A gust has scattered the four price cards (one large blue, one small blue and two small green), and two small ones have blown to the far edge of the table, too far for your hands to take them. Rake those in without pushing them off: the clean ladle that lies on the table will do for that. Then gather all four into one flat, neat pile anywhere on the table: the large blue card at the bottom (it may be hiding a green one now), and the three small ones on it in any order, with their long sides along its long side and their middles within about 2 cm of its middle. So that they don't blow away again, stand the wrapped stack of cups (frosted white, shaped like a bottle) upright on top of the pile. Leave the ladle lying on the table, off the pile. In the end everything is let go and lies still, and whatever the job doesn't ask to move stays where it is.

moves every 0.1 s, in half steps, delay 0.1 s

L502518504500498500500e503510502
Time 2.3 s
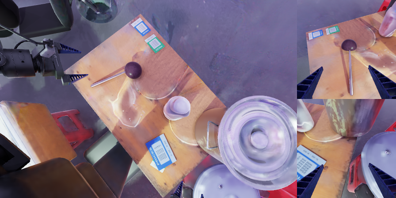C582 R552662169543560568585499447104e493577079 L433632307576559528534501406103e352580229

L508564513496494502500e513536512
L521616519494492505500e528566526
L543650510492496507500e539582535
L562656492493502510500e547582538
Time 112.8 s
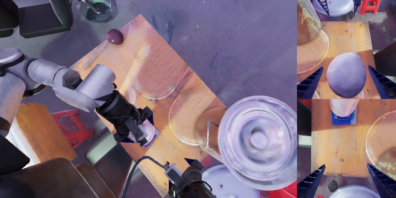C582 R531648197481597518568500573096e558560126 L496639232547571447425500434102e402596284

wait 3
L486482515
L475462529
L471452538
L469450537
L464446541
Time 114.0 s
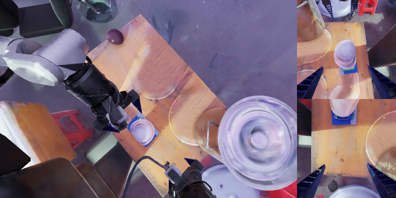C582 R531648197481597518568500573096e558560126 L484619246546570446425499434102e389580287

L495490514e492478501
Le498486503
hold
hold
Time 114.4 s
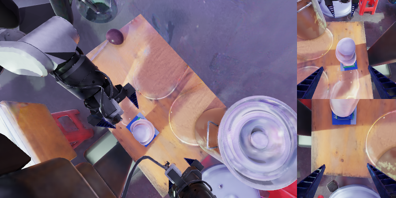C582 R531648197481597518568500573096e558560126 L482616249547571447425500434102e386575287

hold
hold
hold
hold
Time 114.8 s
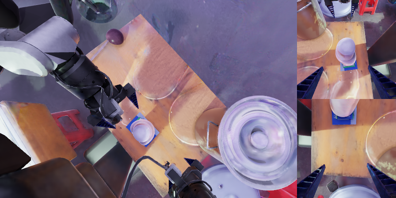C582 R531648197481597518568500573096e558560126 L482616249547571447425500434102e386575287

hold
hold
hold
hold
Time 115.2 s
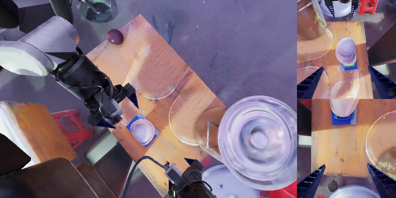C582 R531648197481597518568500573096e558560126 L482616249547571447425500434102e386575287

hold
hold
hold
hold
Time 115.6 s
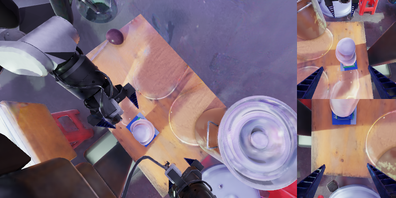C582 R531648197481597518568500573096e558560126 L482616249547571447425500434102e386575287

done
